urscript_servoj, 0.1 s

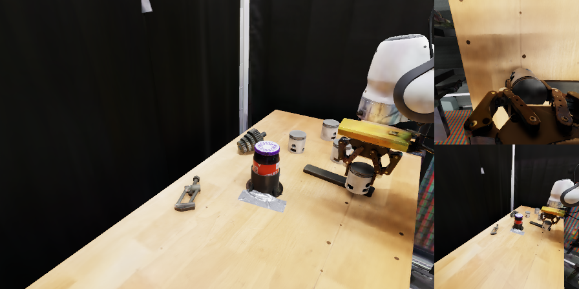R joints 0 11 -7 -146 5 159 82, 453 -56 60, 1 0 -100, 100 -6 1, 58. Camera 412 612 475, 53 -69 -48, -80 -60 -3
servoj([0.0038, 0.1863, -0.1190, -2.5504, 0.0867, 2.7673, 1.4306])
rq_move(86)

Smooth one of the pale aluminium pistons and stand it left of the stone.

servoj([0.0804, 0.1381, -0.0956, -2.5420, 0.0467, 2.7067, 1.5791])
rq_move(205)
